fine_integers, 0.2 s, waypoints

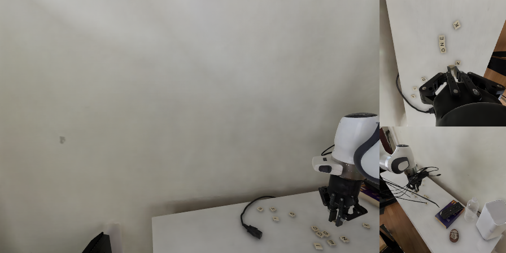R 432 -90 52, -1 -2 -100, -100 4 1, 17. Camera 121 527 529, 89 -34 -30, -36 -93 -1
43216,-9025,5235,21640,-22517,62,1744

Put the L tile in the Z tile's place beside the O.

44830,-10478,4193,22143,-22282,-15,0
